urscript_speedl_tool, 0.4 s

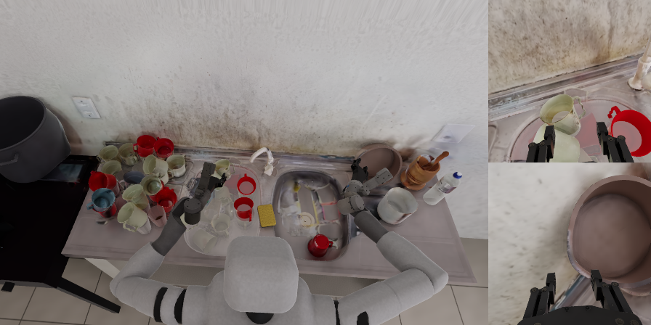R 527 1019 708, 45 22 87, 67 57 -49, 41. L -93 1044 671, 30 37 88, 95 0 -32, 49. Camera 1316, 2 82 57, 100 -2 0

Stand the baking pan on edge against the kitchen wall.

speedl(in_tool([0.004, -0.002, -0.025, 0.00, 0.00, 0.00]), a=5) # right
rq_move(107) # right
speedl(in_tool([0.000, 0.000, 0.000, 0.00, 0.00, 0.00]), a=5) # left
rq_move(79) # left
